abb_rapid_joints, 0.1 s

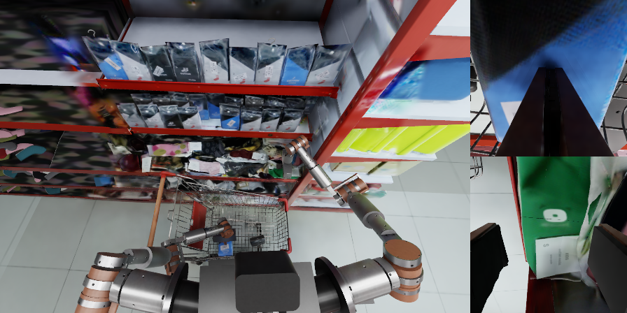R joints -45 75 61 -70 23 105 -54, 546 -264 394, 8 -15 -99, 99 -8 9, 50. L joints -97 -103 148 -49 -16 67 -66, 197 112 68, -27 -2 -96, 4 -100 1, 0. Camera 25 55 1538, 48 -2 -88, -4 -100 0
T_ROB_R: MoveAbsJ [-45.0,75.3,61.3,-70.1,22.6,105.3,-53.6], vmax, fine, tool0;
T_ROB_R: g_MoveTo 50.4;
T_ROB_L: MoveAbsJ [-97.2,-102.9,148.3,-49.0,-16.5,66.7,-66.5], vmax, fine, tool0;
T_ROB_L: g_MoveTo 0.0;

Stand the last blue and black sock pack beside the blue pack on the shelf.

T_ROB_R: g_MoveTo 50.1;
T_ROB_L: MoveAbsJ [-96.7,-101.7,148.7,-52.8,-16.5,69.3,-67.1], vmax, fine, tool0;
